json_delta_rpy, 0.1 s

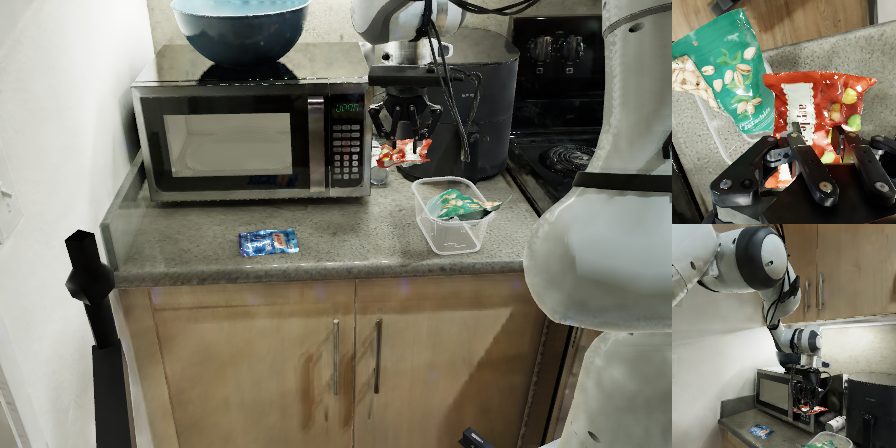R 652 -139 180, -11 2 -99, 56 83 -4, 34. Camera -245 430 651, 78 -37 -51, -43 -90 0

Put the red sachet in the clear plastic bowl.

{"arm": {"position": {"x": -1.1, "y": -13.9, "z": -1.9}, "rotation": {"roll": 0.3, "pitch": 0.9, "yaw": 0.7}, "grip": 0.00}}
